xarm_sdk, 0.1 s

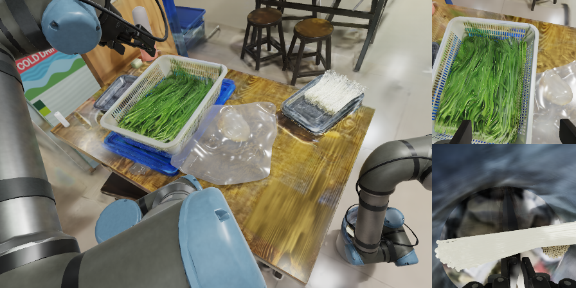R 424 -343 182, 11 4 -99, 62 78 10, 17. L 371 434 1126, 48 0 -88, 0 -100 0, 88. Camera -112 13 1472, 55 30 -78, 31 -94 -15
right.set_servo_cartesian([423.8, -343.1, 181.8, 174.4, 3.4, 140.9])
right.set_gripper_position(164)
left.set_servo_cartesian([371.2, 434.1, 1125.7, -179.8, -28.8, -0.1])
left.set_gripper_position(850)

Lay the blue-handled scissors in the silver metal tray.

right.set_servo_cartesian([423.2, -348.0, 192.5, 172.2, 9.6, 148.5])
right.set_gripper_position(2)
